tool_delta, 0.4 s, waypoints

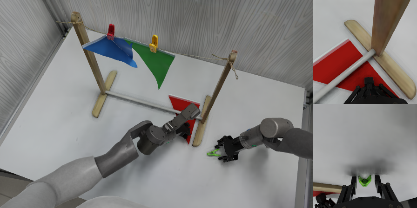R 238 880 186, -42 90 -8, 18 0 -98, 38. L 122 885 294, 56 71 43, 61 -1 -79, 0. Camera 897, 0 92 40, 100 0 0

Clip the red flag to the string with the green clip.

R501498501500500500493 L474519478500499501500
